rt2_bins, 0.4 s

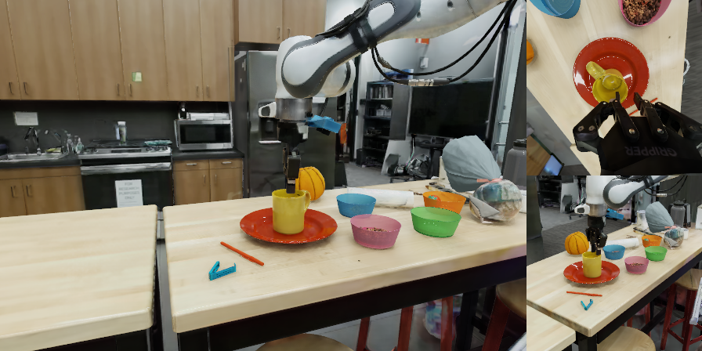R 530 133 135, 3 0 -100, -83 56 -2, 37. Camera -53 635 337, 79 -57 -22, -59 -81 -1

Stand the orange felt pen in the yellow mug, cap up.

0 110 183 109 152 109 47 151
